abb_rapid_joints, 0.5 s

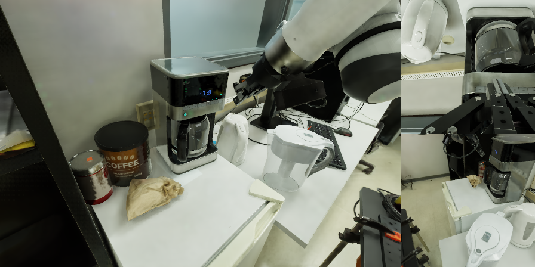R joints -16 -1 22 -130 -48 156 69, 632 51 309, 57 -23 -79, 37 93 -1, 0. Camera 431 523 518, 47 -69 -55, -80 -59 6
MoveAbsJ [-16.0,-1.3,22.4,-130.0,-47.8,155.8,69.2], vmax, fine, tool0;
g_MoveTo 0.0;

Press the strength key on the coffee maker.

MoveAbsJ [-16.0,-0.7,22.4,-129.4,-48.0,155.9,69.3], vmax, fine, tool0;
